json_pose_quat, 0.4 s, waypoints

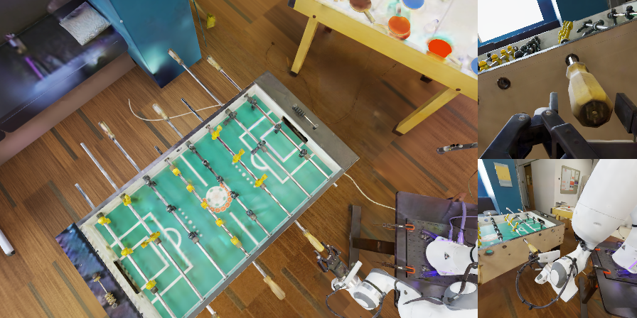R 617 61 74, 77 -64 0, -60 -73 -33, 60. Camera 1045 -2 1396, 4 -25 -97, -99 -16 0
{"arm": {"position": [0.617, 0.061, 0.074], "rotation": [0.123, 0.616, -0.349, 0.695], "gripper": 0.060}}

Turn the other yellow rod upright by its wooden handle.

{"arm": {"position": [0.616, 0.060, 0.074], "rotation": [0.121, 0.613, -0.350, 0.698], "gripper": 0.000}}
